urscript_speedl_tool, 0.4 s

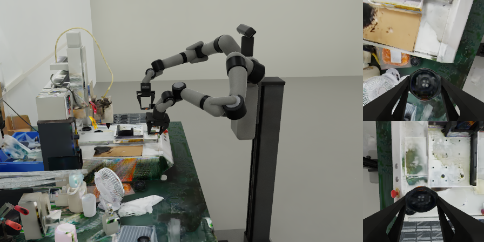R -195 652 2002, 2 91 -40, -100 -1 -9, 51. L -126 661 1653, -22 95 21, 94 15 30, 52. Camera 933, 0 34 94, 100 0 0

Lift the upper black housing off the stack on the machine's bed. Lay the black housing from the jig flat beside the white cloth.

speedl(in_tool([0.107, 0.041, 0.015, 0.01, 0.57, 0.03]), a=5) # right
rq_move(139) # right
speedl(in_tool([-0.230, 0.111, 0.061, -0.10, 0.27, 0.03]), a=5) # left
rq_move(137) # left
